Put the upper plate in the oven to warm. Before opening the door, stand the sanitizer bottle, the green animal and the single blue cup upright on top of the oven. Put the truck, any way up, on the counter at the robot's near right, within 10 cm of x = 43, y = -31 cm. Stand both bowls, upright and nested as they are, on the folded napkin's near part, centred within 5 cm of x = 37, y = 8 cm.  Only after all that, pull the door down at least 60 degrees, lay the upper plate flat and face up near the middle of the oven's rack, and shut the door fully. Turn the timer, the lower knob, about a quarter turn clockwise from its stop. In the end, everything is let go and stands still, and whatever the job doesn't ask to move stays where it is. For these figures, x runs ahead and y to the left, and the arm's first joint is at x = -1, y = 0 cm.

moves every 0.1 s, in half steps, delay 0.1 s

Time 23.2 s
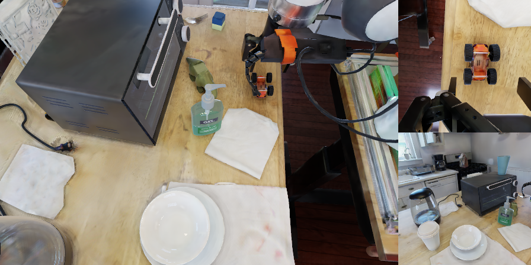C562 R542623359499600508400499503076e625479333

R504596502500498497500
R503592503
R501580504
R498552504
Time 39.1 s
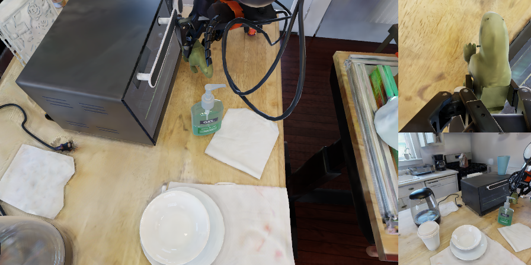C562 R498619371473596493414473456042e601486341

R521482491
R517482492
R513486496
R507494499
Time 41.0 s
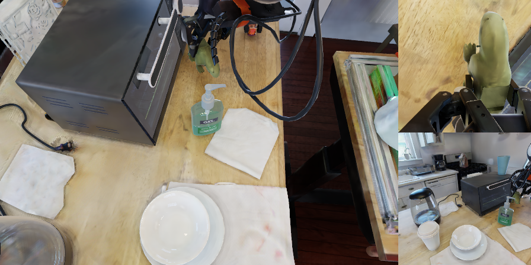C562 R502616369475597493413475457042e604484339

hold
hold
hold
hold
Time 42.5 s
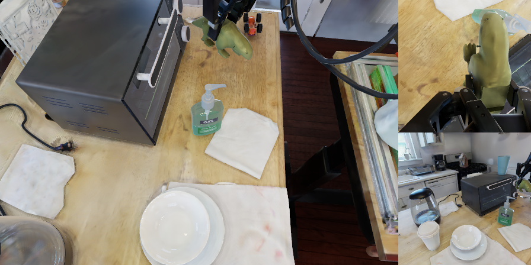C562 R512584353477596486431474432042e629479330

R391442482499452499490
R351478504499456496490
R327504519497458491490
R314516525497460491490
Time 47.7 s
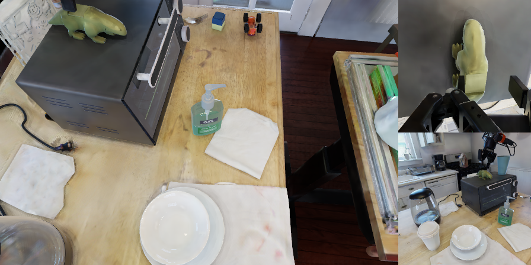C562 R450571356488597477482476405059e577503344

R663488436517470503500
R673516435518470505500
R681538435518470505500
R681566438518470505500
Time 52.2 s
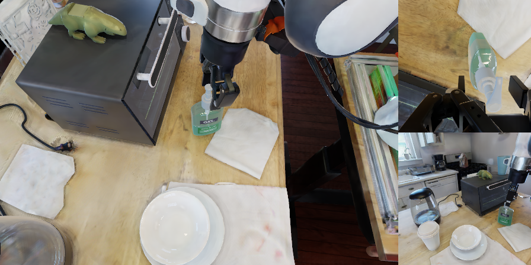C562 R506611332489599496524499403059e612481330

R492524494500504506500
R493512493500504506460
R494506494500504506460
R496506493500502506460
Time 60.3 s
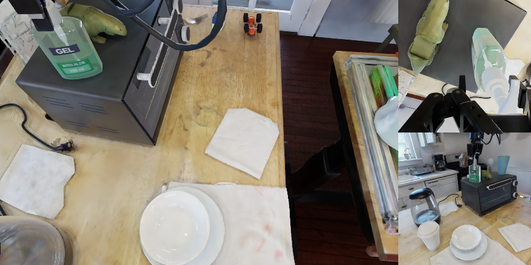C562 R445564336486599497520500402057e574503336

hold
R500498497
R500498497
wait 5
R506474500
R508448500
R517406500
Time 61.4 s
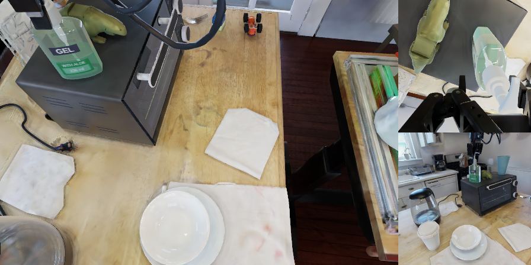C562 R444561336485599497520500402057e575503336

R530372499
R554356479493502496500
R576352458486506494500
R598414432473512492469
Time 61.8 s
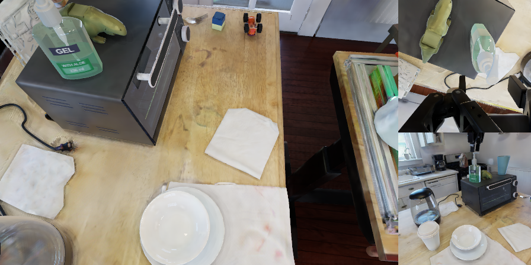C562 R449542335485599496519499402057e577501335

R612476415466516491469
R611564419465518489472
R609628432466518488482
R606666443468520489492
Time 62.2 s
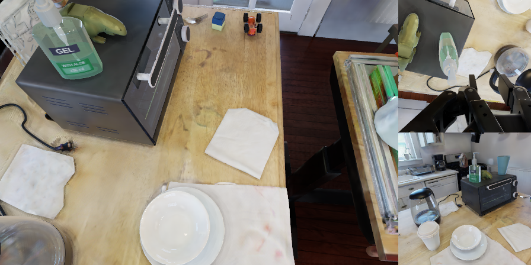C562 R459540323486597481512482402025e586493334

R607682447471520489500
R610680447470520492500
R610670445472518494500
R609664446470518495500
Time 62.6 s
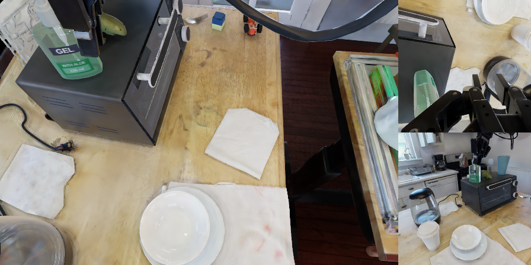C562 R468567315489593466501466406025e594488334

R607658447472516497500
R603656449472516497500
R599656450473516498500
R596654450475516497500
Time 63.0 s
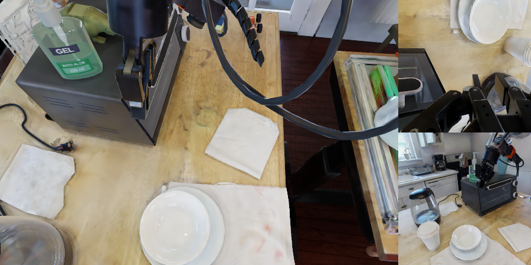C562 R480592306488587453491451413025e597487333

R592654451475516497500
R573644449475514497500
R555636448476512498500
R531606451482510498500
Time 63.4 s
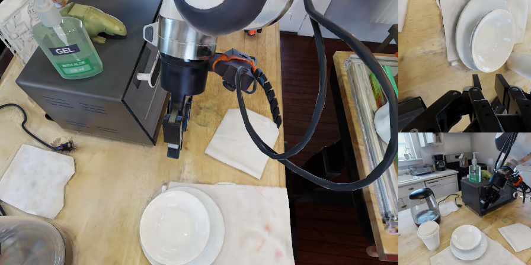C562 R491614299485581443483441421025e594489333

R514580454484508498500
R505544468489504500500
R499518479493502501500
R495500489
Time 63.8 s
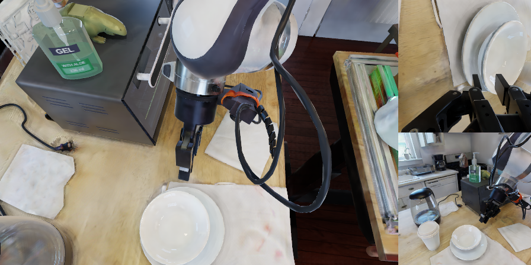C562 R493625294485578439479437425025e588492334

R495492491
R496492490
R499494490
R499496493
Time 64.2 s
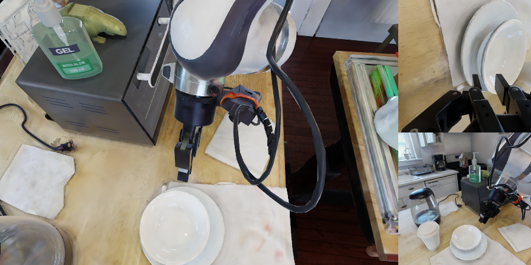C562 R492624294484577438479436426025e587492335

hold
hold
R503504500
R503504500
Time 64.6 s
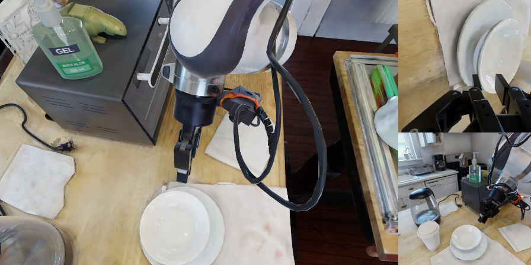C562 R492623293483576438480435426025e587492335

R503504500
R503504500
hold
hold
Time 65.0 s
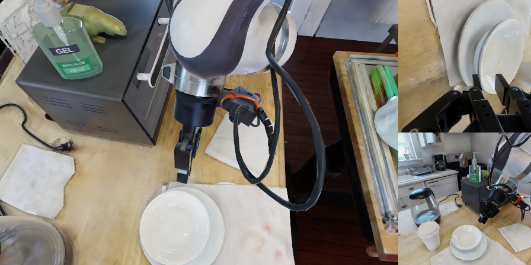C562 R492624293483576438480436426025e587493335

hold
R505518487
R506534478
R504552463
R498562455
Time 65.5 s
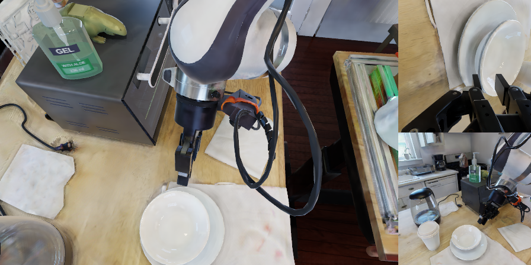C562 R492626292483576438480435426025e586493335

R494558456
R487550460
R482530473
R479514484
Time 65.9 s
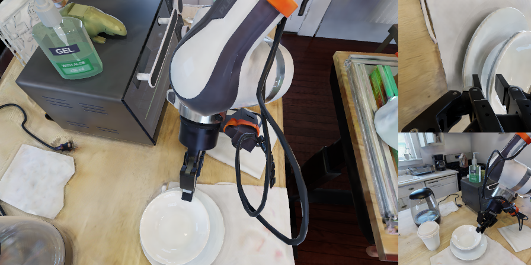C562 R494635286484577438480436426025e581497335

R482504493
R483498494
R487498495
R487500495
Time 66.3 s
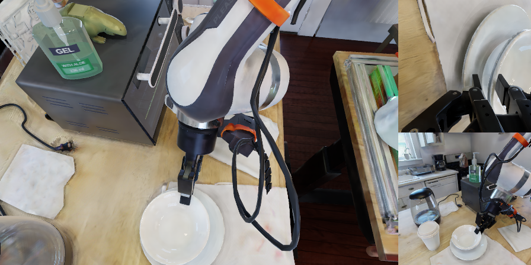C562 R493635285484577438480436426025e579499335

R490500496501500501475
R494502497500500500475
R497504500500500500478
R499504501500500500488
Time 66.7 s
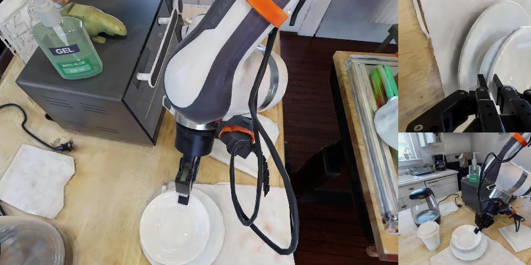C562 R492635284483576438480436426007e579499334

R500502503500500500493
R500502503500500500493
R501502504500498500493
R501502504
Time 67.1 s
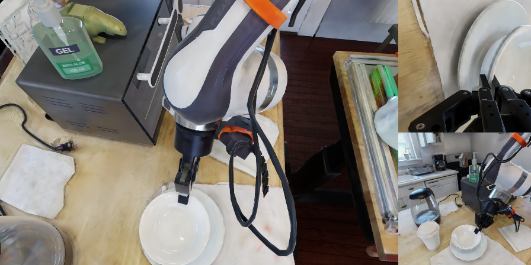C562 R491635284483576438480436426007e579499334

R501502504
R501502504
hold
R503484503
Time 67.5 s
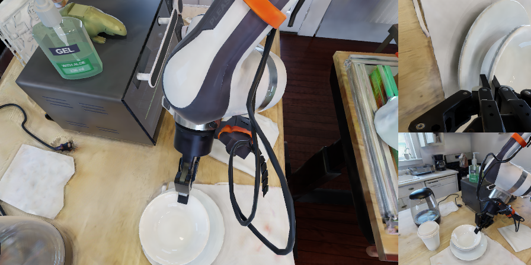C562 R491635284483576438480435426007e579499334

R504466502
R503442500
R507418499
R507408496
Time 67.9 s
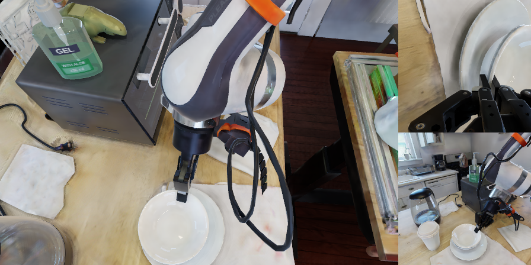C562 R490633285483576438481436426007e580498334

R513406493
R519426493
R524448493
R528464495
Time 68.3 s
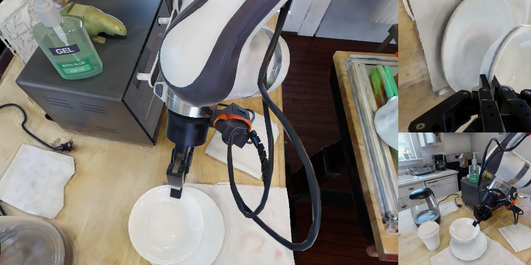C562 R488625285482576437482435426007e583495333

R530474496502500493493
R527474496500500494493
R526474495
R521472496
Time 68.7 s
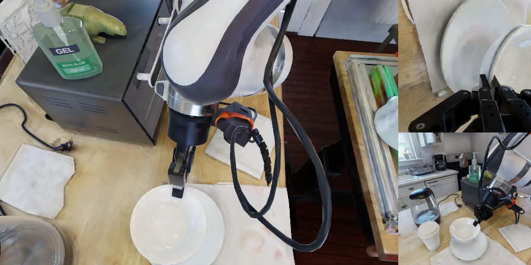C562 R490624285483576437481435426007e585494333

R514476497
R510484499
R504492499
hold
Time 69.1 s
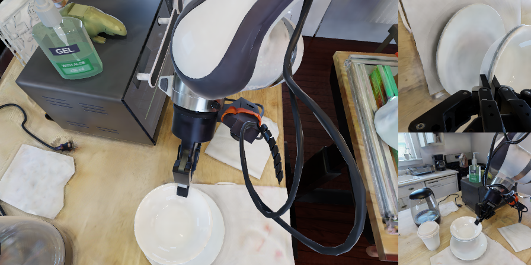C562 R492621285484576438481436426007e588492332

R497506497
R494508497
R494506497
R492506497
R493506498
R493506498
R492506500
R492504500
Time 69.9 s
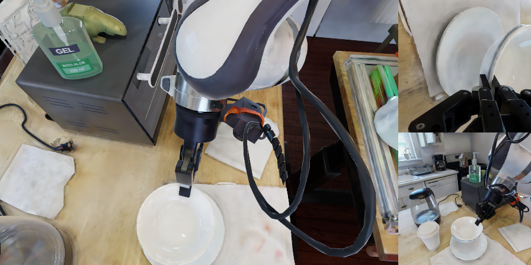C562 R493621284484577438480436426007e588492332

R490502501
R490500501
R490500501
R493500501
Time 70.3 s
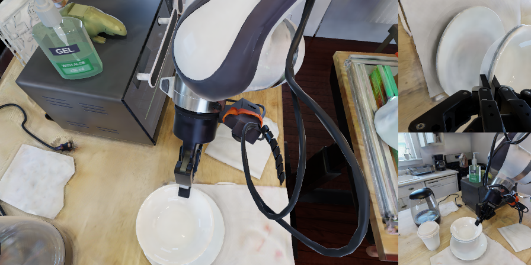C562 R492621284484576437480435426007e588492332

hold
hold
hold
R521500519
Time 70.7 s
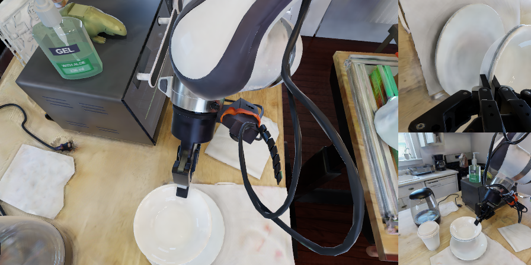C562 R492621284484576437480435427007e587492333

R540502536
R576502568503498500493
R610500592501496499493
R639490608500494500494
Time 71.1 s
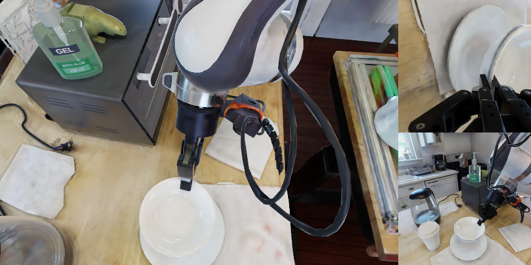C562 R496625292484577438481436425007e590491335

R657480618497494500494
R664474623497494500493
R666472621
R667472617499494501494
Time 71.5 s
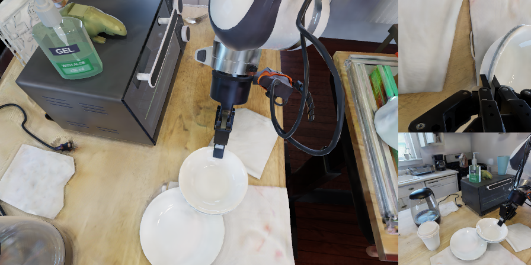C562 R515626311487577438483436425007e599486337

R667474614499494501494
R651490597499494501494
R633504581
R592526545
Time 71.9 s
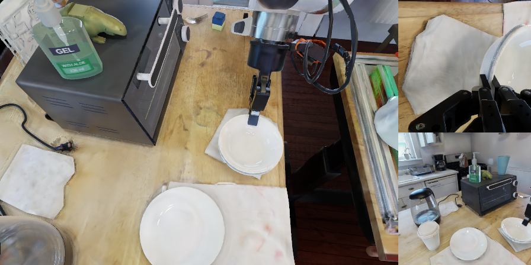C562 R533626327488578438485437424007e608483338

R558544514
R531544495
R516544490
R507532493
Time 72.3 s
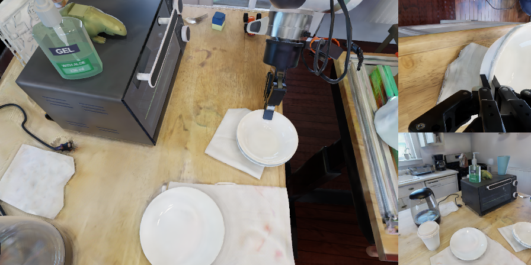C562 R542633331489577437487437424007e607483341

R502518493
R494506494
R493498496
R494498494499502501518
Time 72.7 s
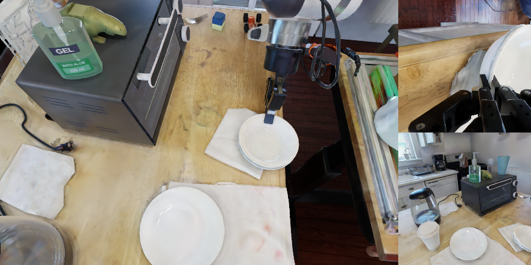C562 R543635331490577437487436424007e605485342

R496498496499502501518
R497498494499502501518
R499500496500500500515
R501500499500500500505
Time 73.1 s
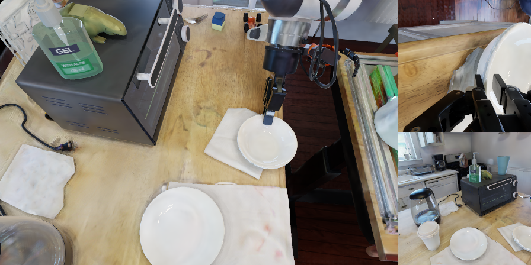C562 R542635330489577437487436425025e605485342

hold
R503500503
R503500503
hold
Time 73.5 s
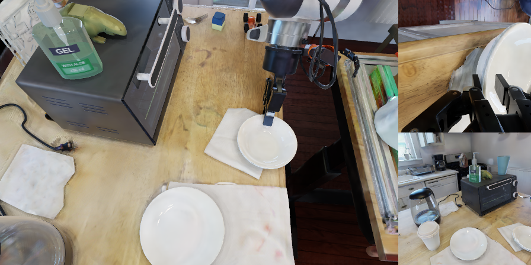C562 R542635331489577437487436424025e605484342

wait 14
R505480514
R508460531
R492428549510486502504
R473402562518476505500
